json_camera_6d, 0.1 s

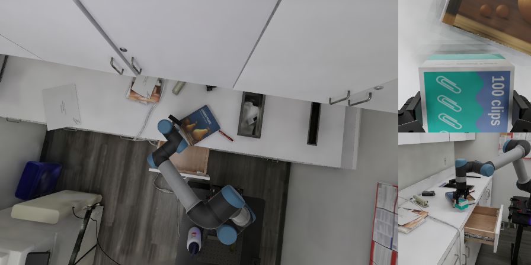R -178 -5 1283, 0 10 100, 80 60 -6, 67. Camera 1349, 0 -10 -100
{"arm": {"position": [-0.178, -0.005, 1.283], "rotation": [0.599, -0.797, 0.073, 0.801, 0.596, -0.061], "gripper": 0.067}}

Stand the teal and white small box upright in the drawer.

{"arm": {"position": [-0.181, 0.000, 1.283], "rotation": [0.623, -0.779, 0.071, 0.783, 0.619, -0.063], "gripper": 0.027}}
